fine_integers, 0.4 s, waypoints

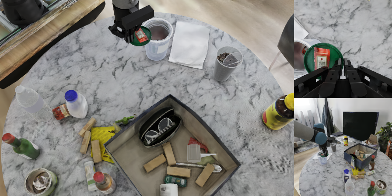R 477 125 183, -1 0 -100, -26 -97 0, 4. Camera 887 -253 819, -30 34 -89, 75 66 0
47688,12470,18325,31128,-4110,-89,443

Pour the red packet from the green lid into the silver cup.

47861,15048,18247,31193,-4022,-46,22
